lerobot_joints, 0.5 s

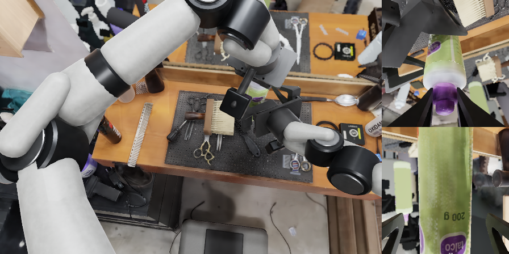R joints -84 57 -96 -129 -97 8 -33, 435 2 205, 81 45 -37, -48 88 0, 89. L joints -80 37 -49 -97 -23 -66 -77, 439 8 281, 31 -14 -94, 43 90 0, 26. Camera 125 80 726, 38 11 -92, 13 -99 -7
{"right_j1.pos": -84.0, "right_j2.pos": 57.3, "right_j3.pos": -95.6, "right_j4.pos": -128.8, "right_j5.pos": -96.6, "right_j6.pos": 8.3, "right_j7.pos": -33.3, "right_grip.pos": 99, "left_j1.pos": -80.5, "left_j2.pos": 36.6, "left_j3.pos": -48.7, "left_j4.pos": -97.2, "left_j5.pos": -22.6, "left_j6.pos": -66.2, "left_j7.pos": -77.3, "left_grip.pos": 29}

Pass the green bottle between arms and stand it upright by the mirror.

{"right_j1.pos": -83.7, "right_j2.pos": 56.4, "right_j3.pos": -95.2, "right_j4.pos": -127.9, "right_j5.pos": -96.4, "right_j6.pos": 8.1, "right_j7.pos": -33.4, "right_grip.pos": 37, "left_j1.pos": -80.5, "left_j2.pos": 36.6, "left_j3.pos": -48.7, "left_j4.pos": -97.2, "left_j5.pos": -22.7, "left_j6.pos": -66.2, "left_j7.pos": -77.3, "left_grip.pos": 0}
